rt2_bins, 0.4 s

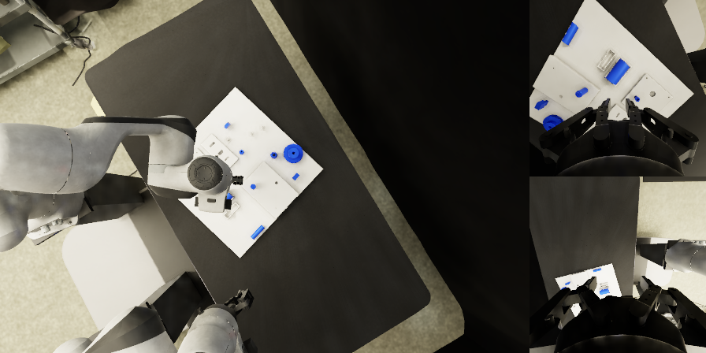R 337 -241 315, 1 1 -100, -100 0 -1, 85. L 464 30 93, 0 1 -100, -80 60 1, 31. Camera 546 -74 1176, 3 4 -100, 85 -52 0

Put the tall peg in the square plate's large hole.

0 128 128 128 128 128 128 0 151 105 128 127 128 91 162
